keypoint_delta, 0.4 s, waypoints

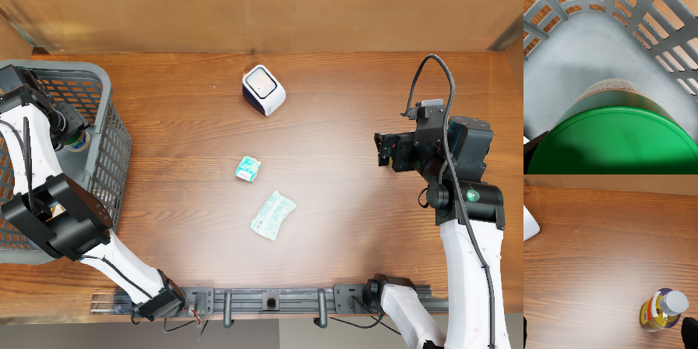R 296 626 303, -8 66 75, 99 1 10, 95. L -485 746 367, -23 94 23, 73 1 68, 68. Camera 896, 0 95 33, 100 0 0

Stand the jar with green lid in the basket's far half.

R500500500496500499505500500 L495549499510505482518506492
